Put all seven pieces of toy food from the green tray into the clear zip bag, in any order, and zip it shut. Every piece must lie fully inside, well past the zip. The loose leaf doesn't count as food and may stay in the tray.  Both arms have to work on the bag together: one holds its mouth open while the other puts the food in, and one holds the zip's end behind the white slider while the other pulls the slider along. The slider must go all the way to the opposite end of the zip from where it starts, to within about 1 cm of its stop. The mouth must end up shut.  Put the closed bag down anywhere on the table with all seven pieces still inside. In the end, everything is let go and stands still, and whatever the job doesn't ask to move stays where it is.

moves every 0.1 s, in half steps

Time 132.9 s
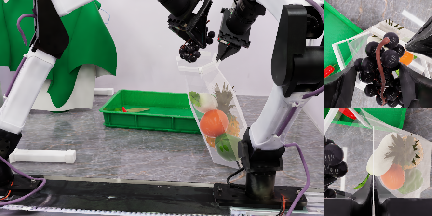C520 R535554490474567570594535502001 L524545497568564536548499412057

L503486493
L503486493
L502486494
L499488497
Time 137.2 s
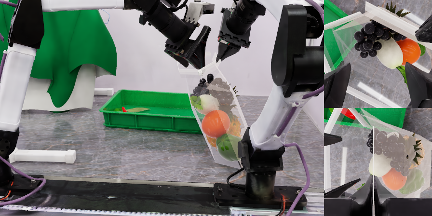C520 R536554490474567570594534502002 L522558496569563536547498412075

L407386511502518501500
L378430527498544510500
L362456534498566514500
L371484544497584512488
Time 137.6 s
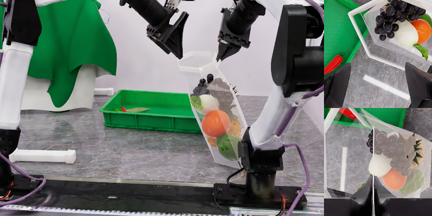C520 R536554490474567570594534502002 L506552505569569523534498406074

L384512545498592510488
L408550538496594509480
L429586535494590510488
L442608536492580510486
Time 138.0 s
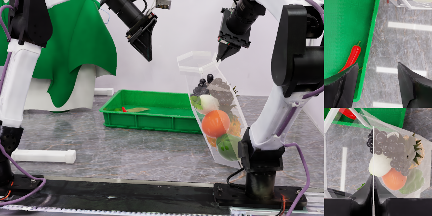C520 R536554490474567570594534502002 L492558516568573500503498400054

L445604538491572505493
L454594544496560500495
L459590546497552497500
L466594544497542497500
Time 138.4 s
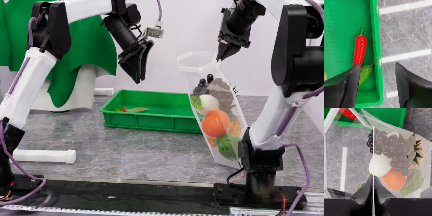C520 R536554490474567570594534502002 L484579526560577479476492403047

L472598547498536495500
L483594547498526495500
L488590545497520492500
L495560533497514492500
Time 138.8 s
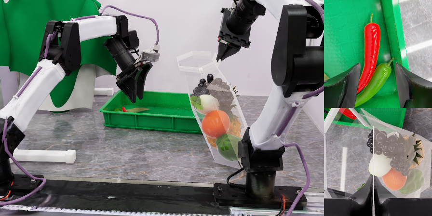C520 R536554490474567570594534502002 L480601537555578471463492408047

L499534519497510492500
L499502502497506492500
L498482488494504493500
L498474484494502493500
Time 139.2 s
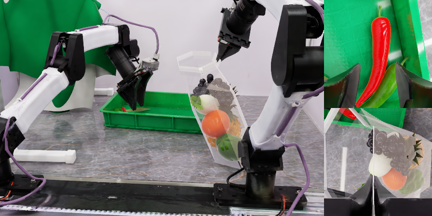C520 R536554490474567570594534502002 L480606540555578470459493409047

L498474484494500493500
L499478487493500495500
L499474487494500493500
L500464494499498493500
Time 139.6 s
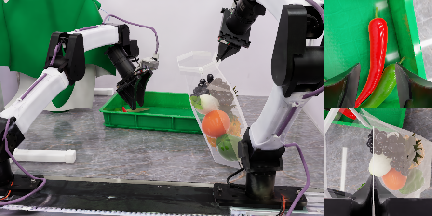C520 R536554490474567570594534502002 L480606539555577468459492409047

L500478494496498494500
L498484495
L498484495
L499486497
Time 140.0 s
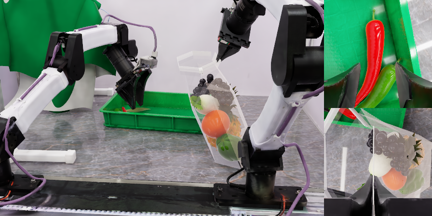C520 R536554490474567570594534502002 L480605538557575466459490409047

L502488501
L501490503
L501494503
hold
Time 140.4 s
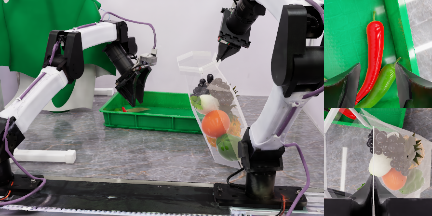C520 R536554490474567570594534502002 L480603538557575467459491409047

L502504501
L502504501
L502504501
L502504501
L502504501
L502504501
hold
L500504500
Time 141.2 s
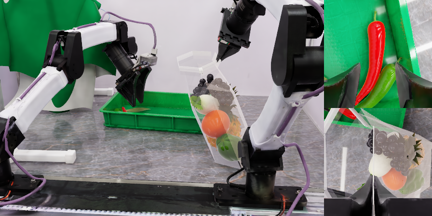C520 R536554490474567570594534502002 L480603539558575468459492409047

L498504499
L500518500504504502500
L501534498509506504500
L507546499512508503500
L514544508519508501500
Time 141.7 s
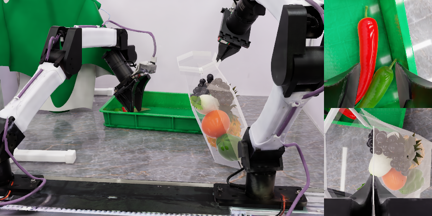C520 R536554490474567570594534502002 L479609536556575465459487409047

L526536515522508498500
L533538509520506498500
L530536506515506500500
L526530506513504499500
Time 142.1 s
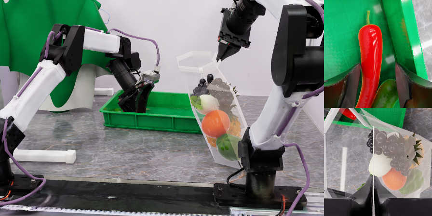C520 R536554490474567570594534502002 L482616535556576467456492410047

L519514512513502501500
L510510508508500501500
L504502506507500503460
L502500505506500502460
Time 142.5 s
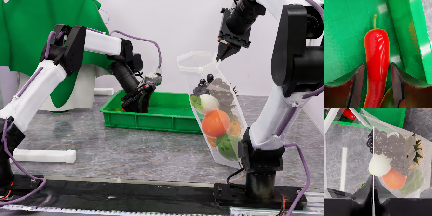C520 R536554490474567570594534502002 L484618536557576468456495410029

L501498503505500504465
L501498503505500504477
L499498502505500504477
L499498502503502503477
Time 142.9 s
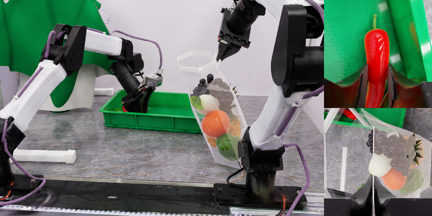C520 R536554490474567570594534502002 L484618536556577469456496410023

hold
hold
hold
hold
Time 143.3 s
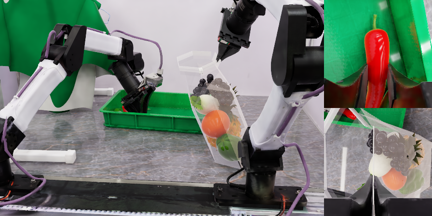C520 R536554490474567570594534502002 L484617536555578470456496410023

hold
hold
hold
L501506498
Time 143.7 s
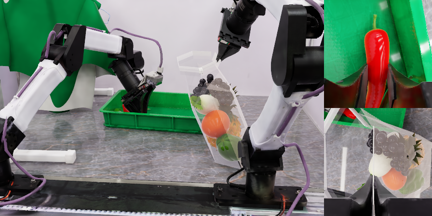C520 R536554490474567570594534502002 L484616536555578470456496410023

L501508498
L500506500
L500508500
L501508498
L501508498
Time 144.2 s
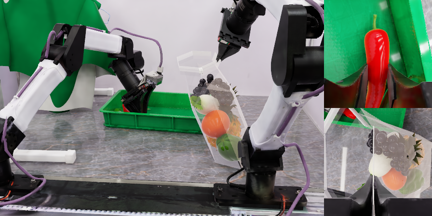C520 R536554490474567570594534502002 L484616537555578470456496410023

L501494498
L502480496
L498450488
L493426480
L485402468496496498490
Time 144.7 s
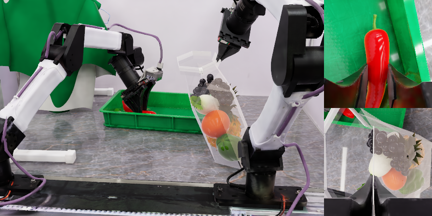C520 R536554490474567570594534502002 L484612536554578469456495410023

L480374459496492498490
L474346459493468491490
L465334459484444487490
L468348456473422482490
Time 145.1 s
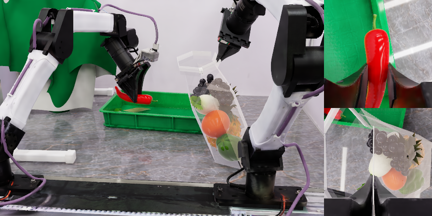C520 R536554490474567570594534502002 L480594529558577473467493406023

L482362466471408477490
L495384476467400475490
L509396478466398473490
L524396480467398471490
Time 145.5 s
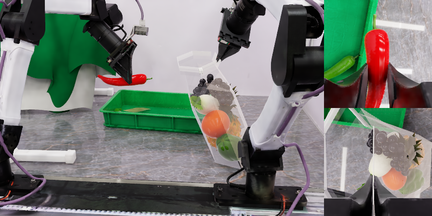C520 R536554490474567570594534502002 L476577522571570492509480402023

L530398480468396472490
L536400480470396472490
L544404477470394474490
L549410477470392474490
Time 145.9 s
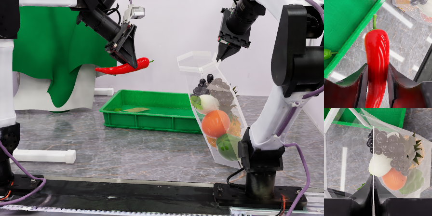C520 R536554490474567570594534502002 L480564515575564515547465419023

L548416479470390474490
L550424478470388474490
L552430478470386474490
L557434478470382474490
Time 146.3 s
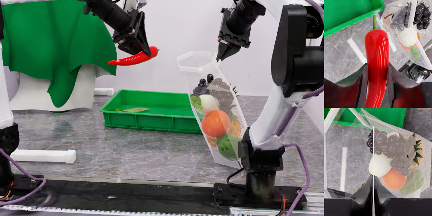C520 R536554490474567570594534502002 L489555505567565537573452451023

L560428481472380473490
L567426480475378472490
L573444481474376474490
L577482487475390483490
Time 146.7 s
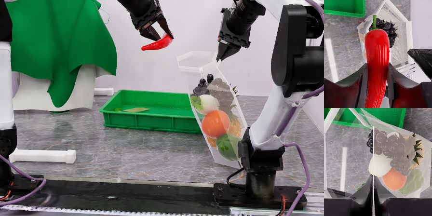C520 R536554490474567570594534502002 L504542495553564556579440493023

L577508493477402488490
L562530513487426495490
L552536526494446498490
L539542531502464501490
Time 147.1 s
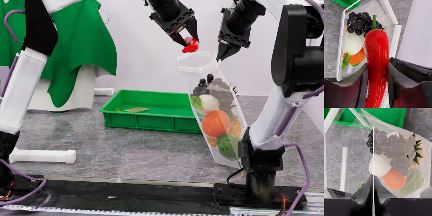C520 R536554490474567570594534502002 L518546492538569562577439521023

L538536533505474498490
L526544530508482497490
L517550527508486497490
L510552528509488495490
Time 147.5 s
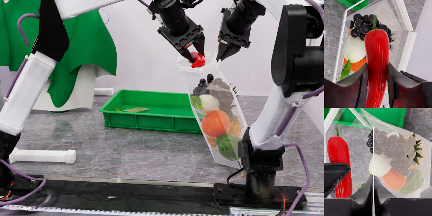C520 R536554490474567570594534502002 L521558493530573562580445526023

L506530528512488488490
L505498530513488479490
L498496530514488482490
L501498529512490488490
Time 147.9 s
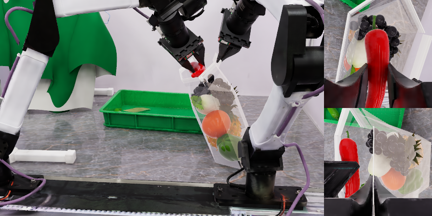C520 R536554490475567570594533502001 L522562493533571563577441526023

L501498524510490491490
L501498524509490495490
L497498523509490495490
L497498523509490495490
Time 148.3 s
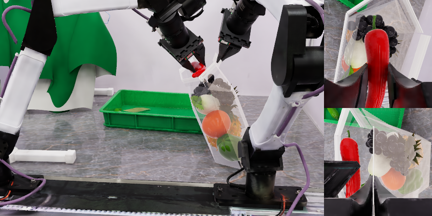C520 R536554490475567570594533502001 L522562494534569563576440525023

L497498523508490497490
L495498522508490497490
L493500517506492500490
L495500513504494500490
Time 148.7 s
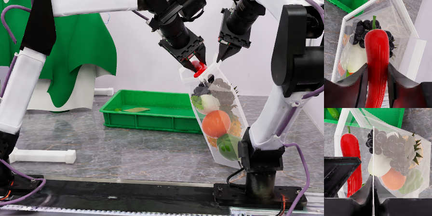C520 R536554490475567570594533502001 L523562495534567566574438525023

L492502508
L494502504
L495502502
L496502500
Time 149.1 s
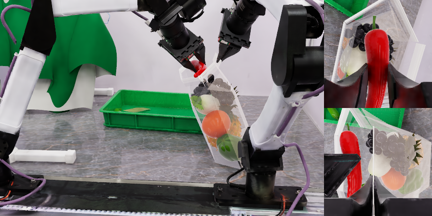C520 R536554490475567570594534502001 L522562497533566568573437526023

L496500498
L497500497
L497502497
L497500497
L497500497
L497500497
L497500497
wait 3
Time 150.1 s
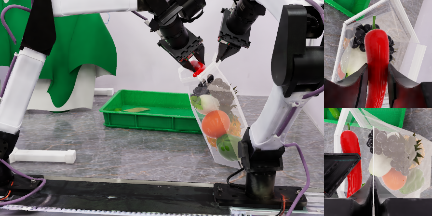C520 R536554490474567570594534502001 L522562497532566568573437526023

hold
hold
hold
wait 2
L508498508
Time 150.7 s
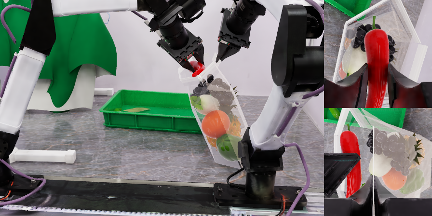C520 R536554490474567570594535502001 L521562497532567567574438526023

L514498514
L520496524
L526496530
L530500526
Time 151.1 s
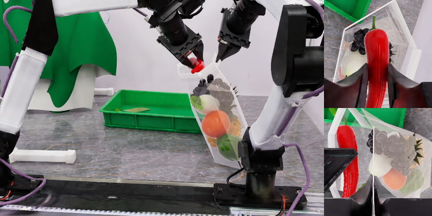C520 R536554490474567570594535502001 L521560499532566568574438526023

L527510518
L523514507
L521508507
L520504508
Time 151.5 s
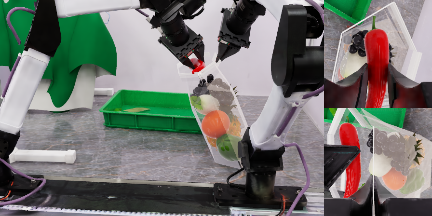C520 R536554490474567570594535502001 L522561500531567567575439525023

L522504509
L520506508
L515504506
L510500502
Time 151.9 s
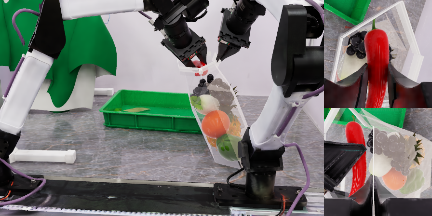C520 R536554490474567570594535502001 L524563501531568567575440526023

L506492500
L506488502500500494490
L504490502
L502492501
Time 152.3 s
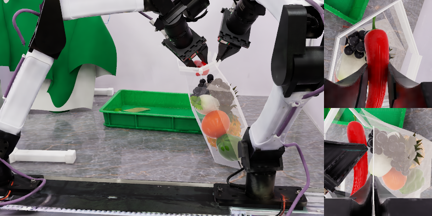C520 R536554490474567570594535502002 L524563501532567567575439526023

L500492500
L498494499
L496496498
L498496499
L498496499
L496496498
L496496498
L496496498
L496496498
L496498498
L498498499
L493500497
L488504493
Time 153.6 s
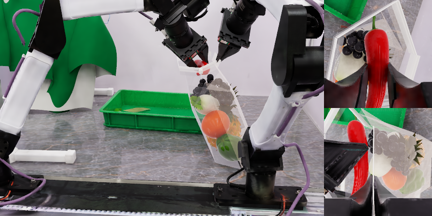C520 R536554490474567570594535502002 L524563501533567567574438526023

L482506490
L483506489
L490502492501500498519
L494504493502500501519
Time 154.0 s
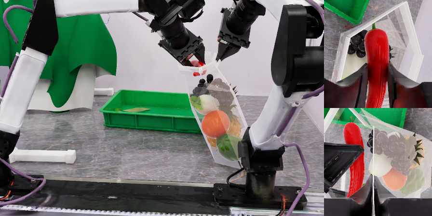C520 R535554490474567570594535502002 L522563500533566567573437526031

L496506494501500503518
L496508494
L498508495
L498506495
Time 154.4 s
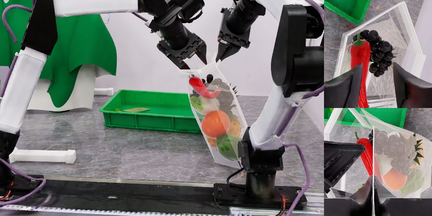C520 R535554490474567570594535502002 L522563500533567567573437527041

L499504497
L494490493
L492476488
L480448474
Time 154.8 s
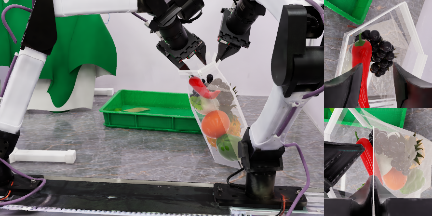C520 R535554490474567570594535502002 L521563499532567567574438527041

L469420461
L441406465
L411408474502500501500
L381460511499498508500
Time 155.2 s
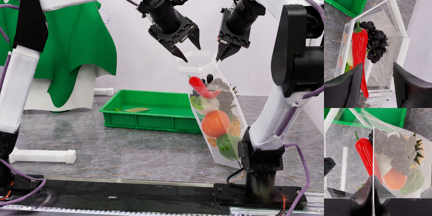C520 R535554490474567570594535502002 L515550494535565567572435526041

L371514539497498512500
L375572567493498521500
L393594579491500522500
L418594577490504524500
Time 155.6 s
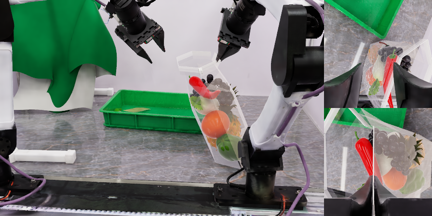C520 R535554490474567570594535502002 L491557504524570567575442533041

L428590574488508523500
L430588575487508527500
L427590576483508530500
L429596577481506535500
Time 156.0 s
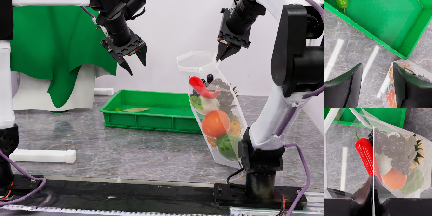C520 R535554490474567570594535502002 L477568516514576563580453539041

L435612577475506544500
L445640579469504554500
L454648580463502563500
L469636574462500564500
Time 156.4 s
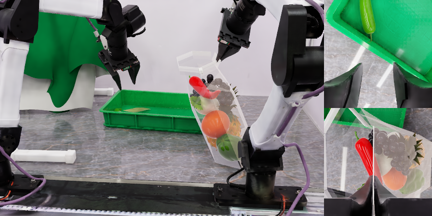C520 R535554490474567570594535502002 L469586529494585553586478545041

L476622568463496569500
L482594544470496561500
L478576521474496552500
L466548494479498539500
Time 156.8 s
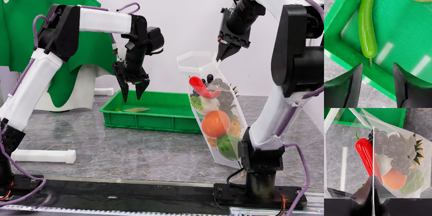C520 R535554490474567570594535502002 L471599539474587543588502548041

L469520487484500528500
L473510487490500520500
L482512492492500514500
L483522493492500514500
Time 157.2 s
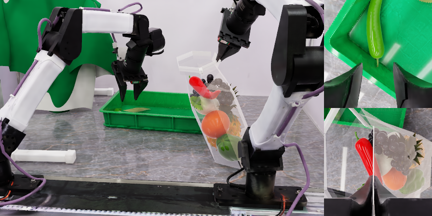C520 R535554490474567570594535502002 L469598539470586541587507548041

L485524494492500514500
L489522495493500512500
L493516497495500507500
L496506498
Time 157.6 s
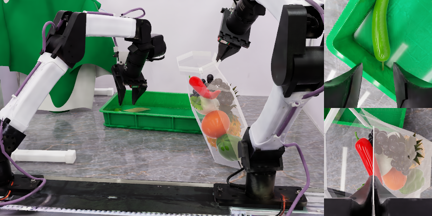C520 R535554490474567570594535502002 L467602538465586538587514548041

hold
L500494500
L502494501
L502494501
L502496501
L502496501
L502496501
L502496501
L502496501
L502496501
L498506506
L494514510
L487536521
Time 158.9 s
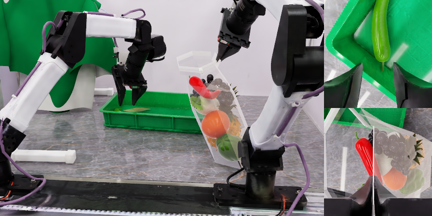C520 R535554490474567570594535502002 L467603538465586538587514548041

L479554530
L477558534
L477554534
L486550529
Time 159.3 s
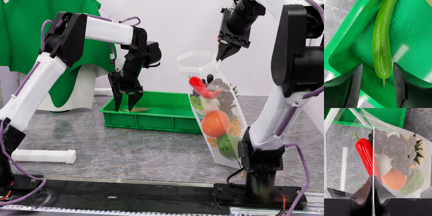C520 R535554490474567570594535502002 L464609542465586538586514549041

L488552523
L488552519
L489550517
L490542513
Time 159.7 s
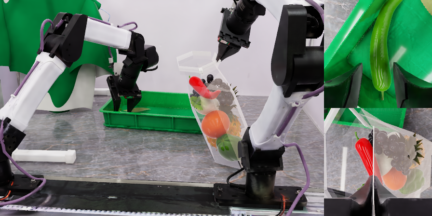C520 R535554490474567570594535502002 L463613545466585539586512549041

L492536508
L495534502494502504460
L493534497494502504460
L493534497494502504472
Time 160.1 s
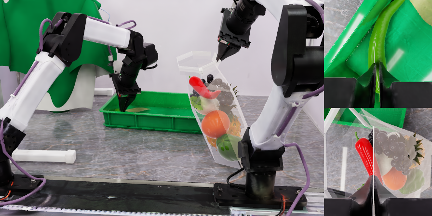C520 R535554490474567570594535502002 L462611546466584542586510549001

L493544491490502504500
L494544489488502504500
L494544489490502504500
L494542489490500504500
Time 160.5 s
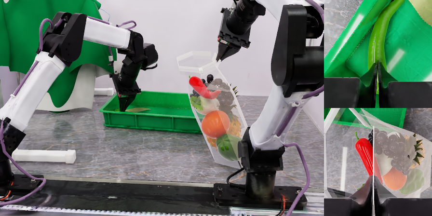C520 R535554490474567570594535502002 L462612547466584542587511549000

L494540489490500502500
L494540489490500502500
L496540490490500502500
L496538490490500502500
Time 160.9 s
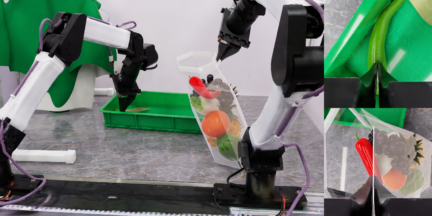C520 R535554490474567570594535502002 L462612547466584542587511548000

L496538490490498502500
L496538490490498502500
L496538490490498502500
L496538490490498502500
L496538490490498502500
L496538490490498502500
L496538490490498502500
L496538490490498502500
L496538490490498502500
L499518487490498502520
L502500484490498502520
L502500484490498502537
L502498484491500501521
